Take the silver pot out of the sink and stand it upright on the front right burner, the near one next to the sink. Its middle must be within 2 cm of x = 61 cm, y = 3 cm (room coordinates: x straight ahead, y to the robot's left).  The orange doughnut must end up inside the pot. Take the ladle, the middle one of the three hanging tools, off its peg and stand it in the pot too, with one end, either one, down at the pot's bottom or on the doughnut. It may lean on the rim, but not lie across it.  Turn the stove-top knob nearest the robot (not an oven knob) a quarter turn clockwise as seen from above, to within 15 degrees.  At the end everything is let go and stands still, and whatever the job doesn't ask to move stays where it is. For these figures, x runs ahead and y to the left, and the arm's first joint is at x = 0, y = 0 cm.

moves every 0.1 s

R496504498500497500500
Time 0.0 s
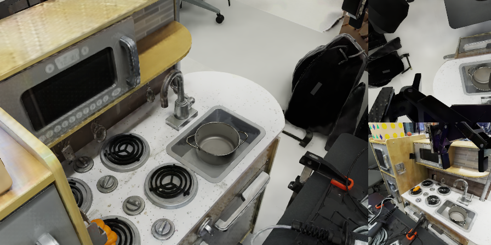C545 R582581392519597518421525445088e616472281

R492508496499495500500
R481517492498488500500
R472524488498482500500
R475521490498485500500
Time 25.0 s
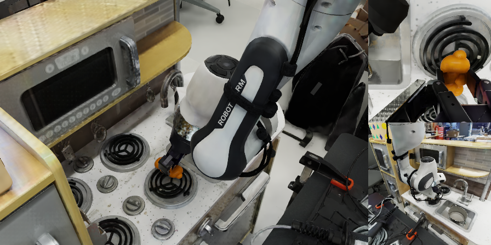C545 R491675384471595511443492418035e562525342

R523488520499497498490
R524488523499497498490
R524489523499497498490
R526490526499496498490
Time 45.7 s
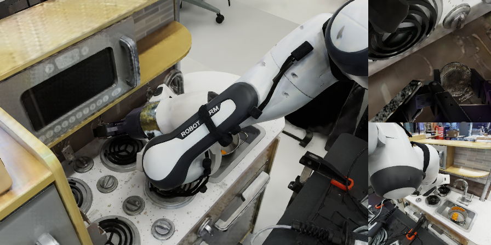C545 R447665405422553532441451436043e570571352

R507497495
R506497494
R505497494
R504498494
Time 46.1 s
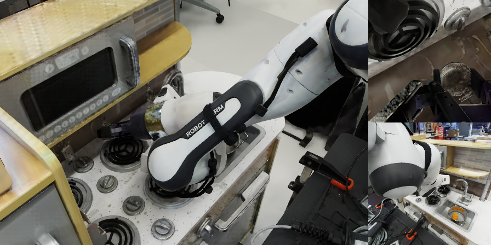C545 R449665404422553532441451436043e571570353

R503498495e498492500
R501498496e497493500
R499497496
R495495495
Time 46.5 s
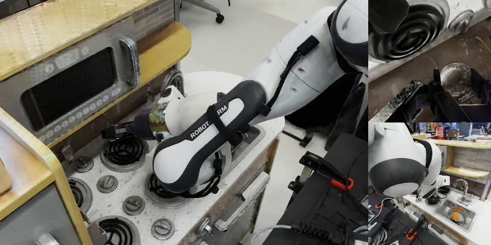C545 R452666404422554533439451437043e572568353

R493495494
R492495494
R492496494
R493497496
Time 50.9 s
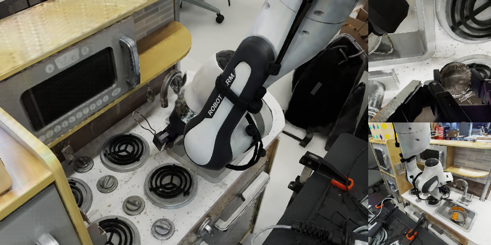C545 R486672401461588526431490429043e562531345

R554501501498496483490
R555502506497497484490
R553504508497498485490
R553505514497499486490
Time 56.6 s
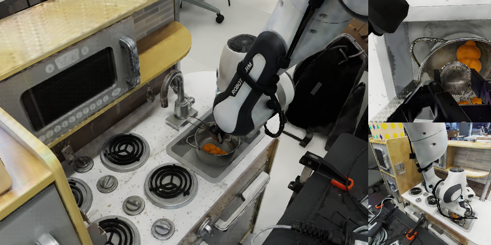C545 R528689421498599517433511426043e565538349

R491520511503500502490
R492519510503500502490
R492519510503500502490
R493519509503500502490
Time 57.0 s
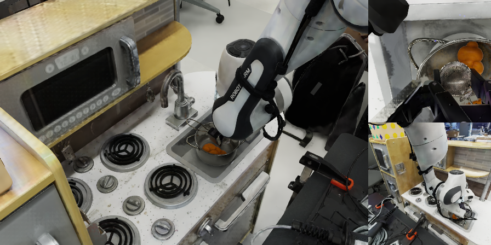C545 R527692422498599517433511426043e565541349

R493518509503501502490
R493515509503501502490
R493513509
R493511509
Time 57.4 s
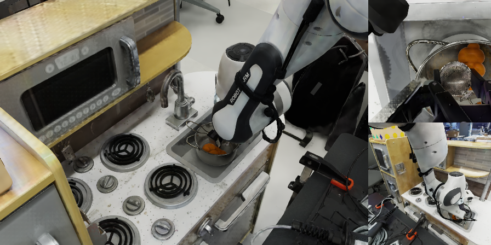C545 R527694422497598517433511426043e565543350

R494510508
R494509508502501501514
R494509508502501501509
R495509507502501501509
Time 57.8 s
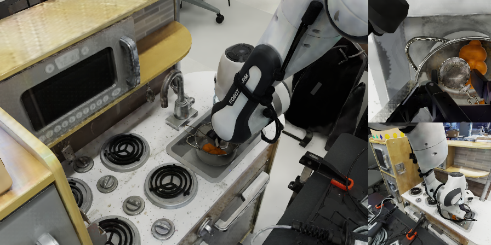C545 R527694423497598518433511427049e565544350

R496507505
R498505503
hold
hold
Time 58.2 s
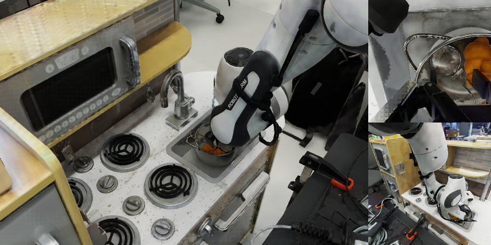C545 R526697424496598520432512427052e564547350

R500498499
R501498498
R501498498
R502498498
R502498498
R502498498
R502498498
R501498498
R501498498
R501498498
R501498498
R501498498
R501498498
R501498498
R501498498
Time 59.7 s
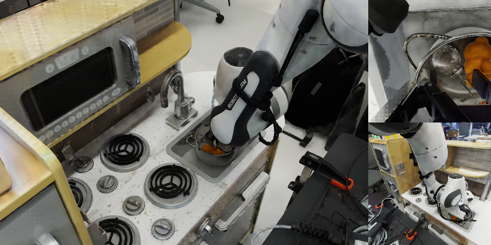C545 R526696424497598520432512427052e564547350

hold
hold
hold
hold
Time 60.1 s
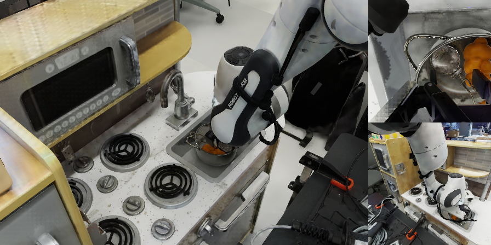C545 R526696424497598519433512427052e564546350

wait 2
R499495500
R499490500
R499475500
R500461500
R498456493500498500500
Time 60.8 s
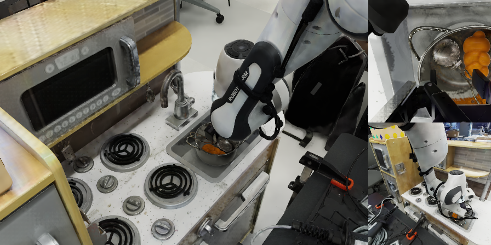C545 R525690425496598520433512427052e564541349

R496457485500496499500
R491471471500493498492
R488485463500491497492
R490495468501493498494
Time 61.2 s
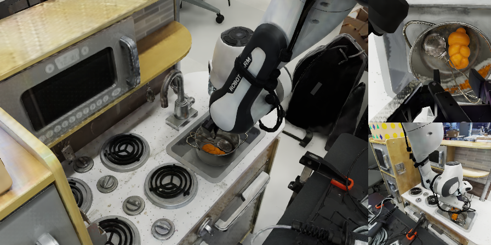C545 R522681420496598520437513424044e563532346

R491499473502493498495
R493500480503494499495
R494500485503494500495
R495499490503495500500
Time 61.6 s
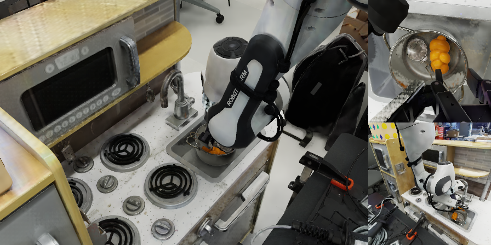C545 R519682410497598520443515419039e559530342

R495498493503496501500
R496497495503497501500
R495497495503497501500
R495497495503497500500
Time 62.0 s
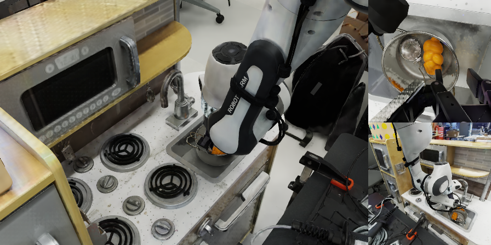C545 R518682407497598521445516418039e558529340

R495498497502497500500
R495498498502498501500
R495498498502498501500
R496498500502498501500
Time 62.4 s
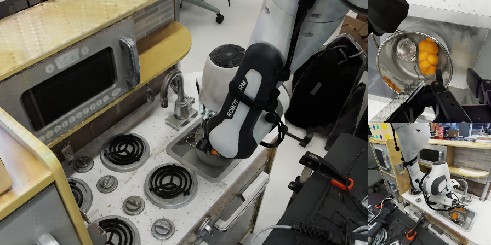C545 R517682405497598521447516417039e556529339

R497498502
R497498503
R498498504
R498498505
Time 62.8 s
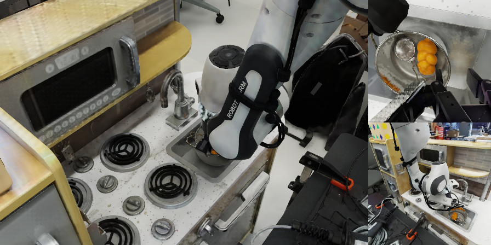C545 R517682405497598521448516416039e556529339

R498498505
R498499504
R499499502
hold
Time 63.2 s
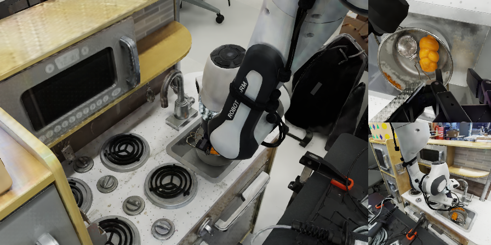C545 R516681406496597522448517416039e556529339

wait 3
R500506501
R499511503
R499519504
R499525506
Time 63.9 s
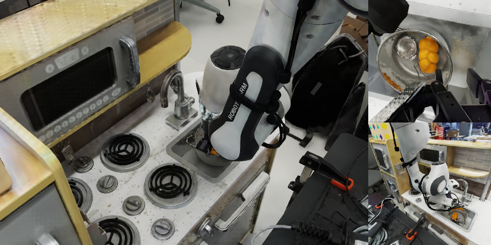C545 R517682405496597522448517416039e556529339

R497528508
R496526510
R495524512
R494521512
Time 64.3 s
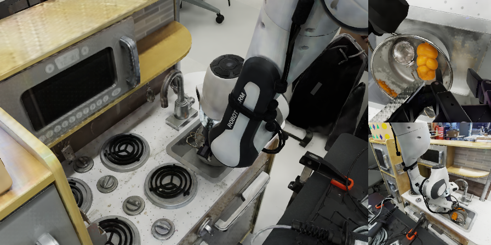C545 R517687405497598522449517416039e555533340

R494520512
R494519511
R495518510
R496518510
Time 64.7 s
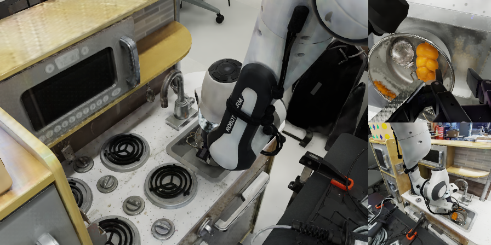C545 R517690406497597522449518416039e555536340

R496517510
R496515510
R496513509
R496511508
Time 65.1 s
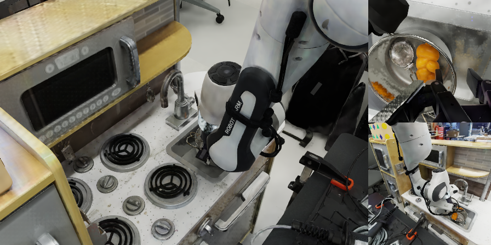C545 R517692407497597522449518416039e555538341

R496510507
R497509507500501502461
R497508506500501502461
R497507503500501502464
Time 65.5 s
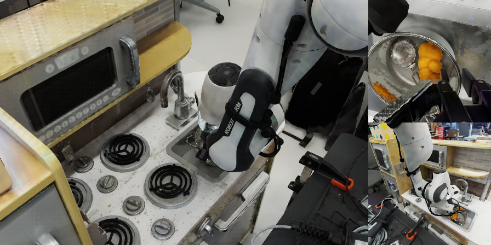C545 R517694408496597523448518416020e555540341

R497504501500501501475
R497501499500500501485
R499500498500500500492
R500500498499500500492
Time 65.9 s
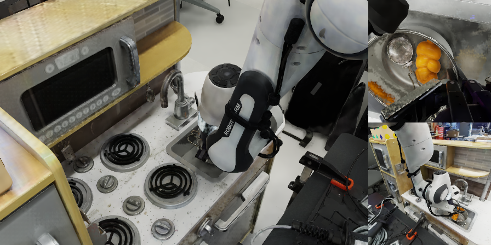C545 R516694409496597523448518416007e555541342

R500500497499500500493
R500500497
R500500498
R500500498
R500500498
R500500498
R501500498
R501500498
R501500498
R501499498
R502499499
R502499499
R502499499
R502499499
R502499499
R502499499
R502499499
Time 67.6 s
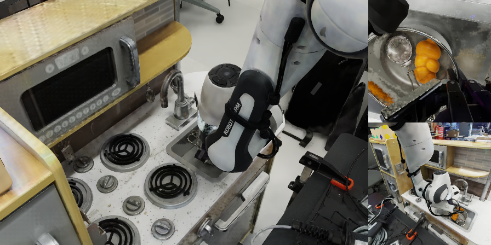C545 R515694409495597523448517416007e555541342

hold
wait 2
R501492500
R501485500
R501466500
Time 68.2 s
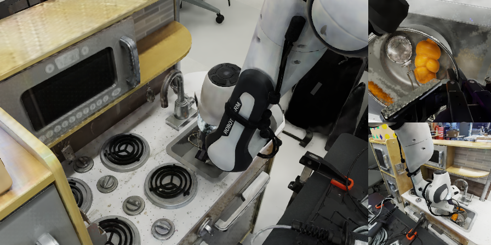C545 R516694408496598522448517416007e556540342

R500446501
R499429502
R499418501
R493428488
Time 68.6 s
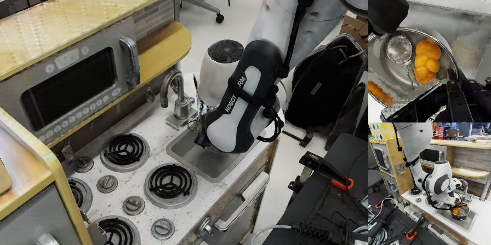C545 R515679409496597522448517416007e557528340

R486443475
R487464474
R481481468
R477490466
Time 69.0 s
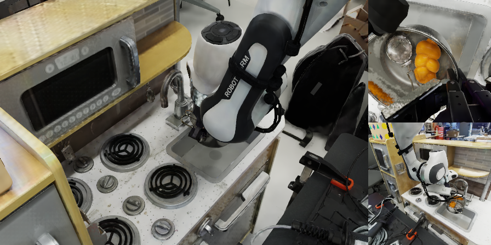C545 R510669401496598520450515415007e558518334

R475494467502503500493
R472493467503503500493
R470491468504503501493
R470490470504503501493
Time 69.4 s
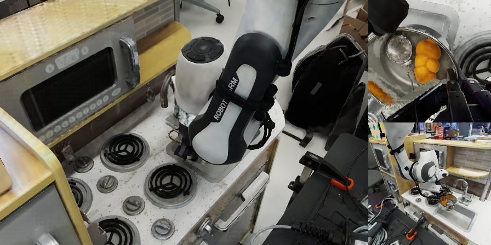C545 R502670389496598520450515415007e552517328

R470490470504503501493
R469490471503503502493
R470490472503504502493
R471491473503504502493
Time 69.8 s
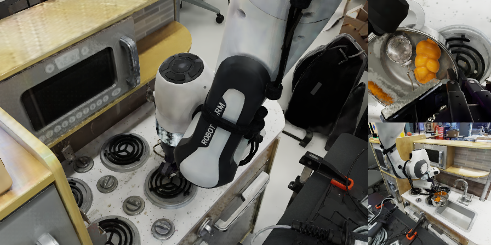C545 R494670377496598520451516414007e547517320

R474491476503504501493
R476492479503504501493
R479492484503504502493
R483492493503504502493
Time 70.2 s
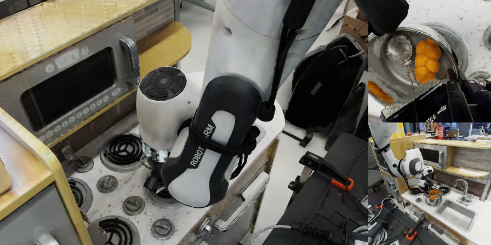C545 R488670369497598520451516414007e544517314

R486496498503504502493
R488499501502504502493
R488501502502503502493
R488503502503503502493
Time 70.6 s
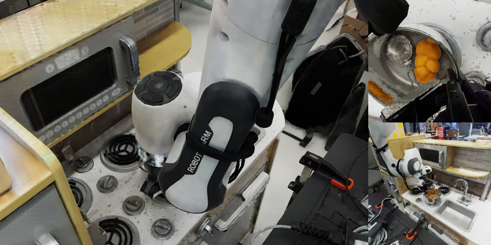C545 R487670367497598520451516415007e543517313

R488505503503503502493
R487507504503503502493
R487507506503503503493
R486506508503503503493
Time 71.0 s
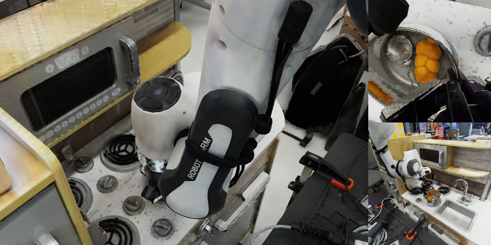C545 R488672365498598520451516415007e543518312

R486505509503503503493
R485503509503503503493
R485501509503503504493
R485501509503503504493
R485501509503503504493
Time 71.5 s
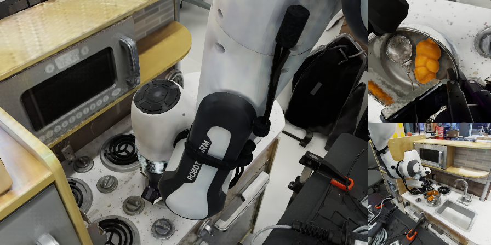C545 R487673365498598520450516415007e542519312

R485501509503503504493
R487501508503502503493
R491501505503502502493
R495501503
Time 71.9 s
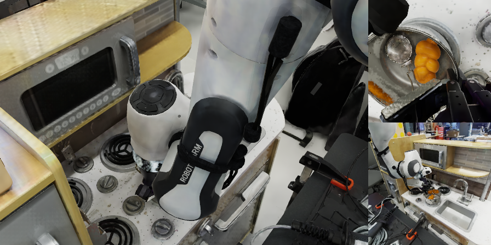C545 R484673367496597522448517416007e541521312

R498501501
hold
R502500501
R502500500
R503500500
R502500500
R502500500
R502500500
R502500500
R502500500
R502500500
R502500500
R502500500
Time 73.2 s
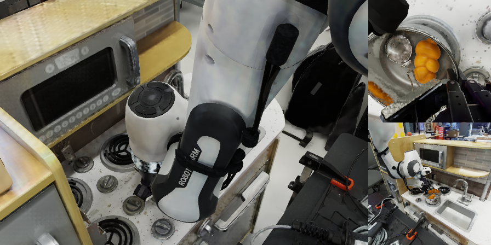C545 R483673368496597523447518417007e540522310

R502500499499500500529
R502500499499500500529
R502500499499499500528
R500500497499499500518
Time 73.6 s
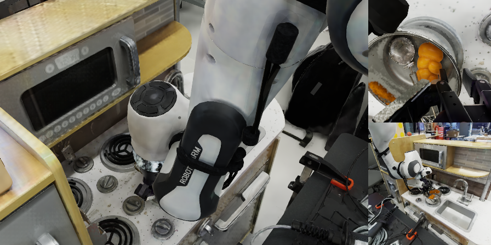C545 R484674368496597523447518417032e540522311

R498499496499499500508
R498498496
R498498498
R499497500
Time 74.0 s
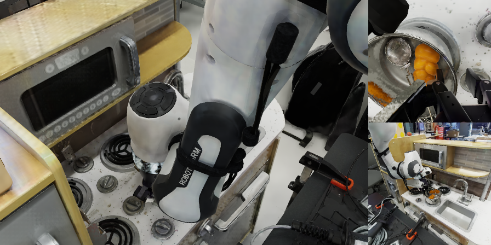C545 R484674367496597522447517417036e540522311

R500497501
R500497501
R500497501
R499497500
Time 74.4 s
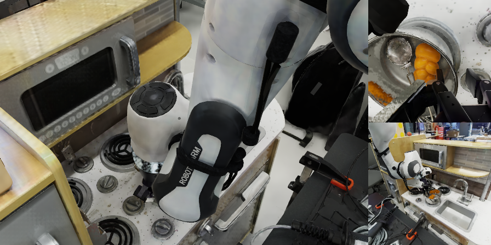C545 R484674368496597522448517417036e541522311

R500491498
R501484496
R504468492
R508453488499501500500
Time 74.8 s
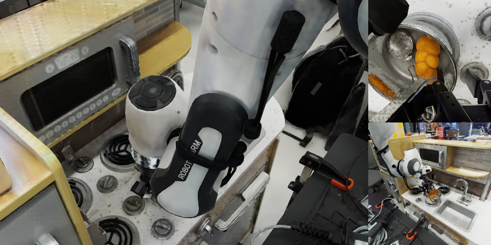C545 R483669368494597523447516417036e542518311

R516446486495503501500
R523444485491505502500
R528452487489506503500
R529460491488506504500
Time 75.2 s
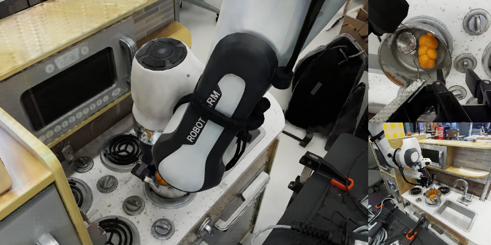C545 R485655366492598516443509418036e551506313

R526472494490505503500
R520482493493504502500
R513492492495503501500
R507498490497502500500
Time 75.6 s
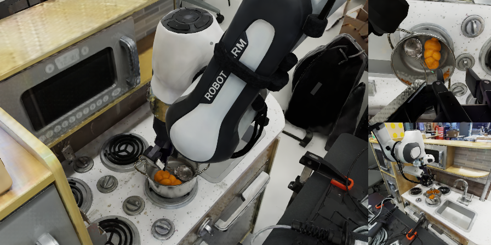C545 R490648366489599511441502419036e559499317

R504501490498502499500
R503502492
R503502494
R503502495
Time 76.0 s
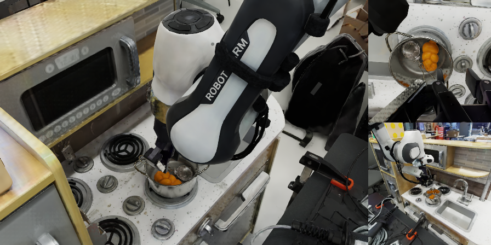C545 R491648365489599510441502420036e559499317

R503501496
R501500497
hold
hold
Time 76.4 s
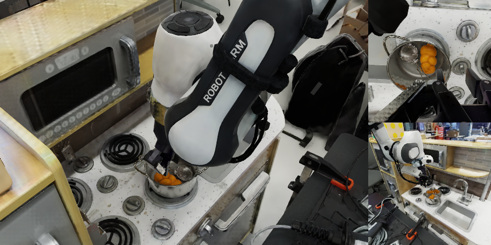C545 R491649363490599509440501420036e559499316

R501499502
R502500502
R501500501
hold
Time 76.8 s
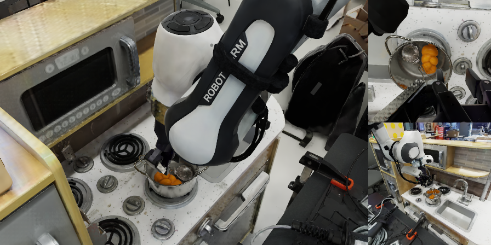C545 R491649364490599509440502420036e559499316

hold
hold
hold
hold
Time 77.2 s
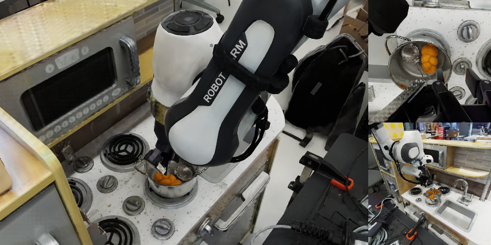C545 R491649364490599509440502420036e559499316

hold
hold
hold
hold
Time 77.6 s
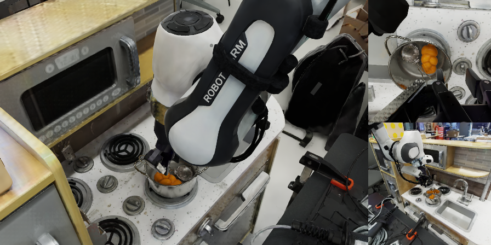C545 R491649364490599509440502420036e559499316

hold
hold
hold
hold
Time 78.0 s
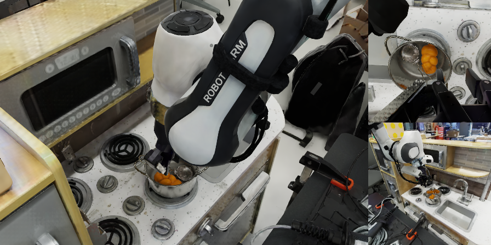C545 R491649364490599509440502420036e559499316

done
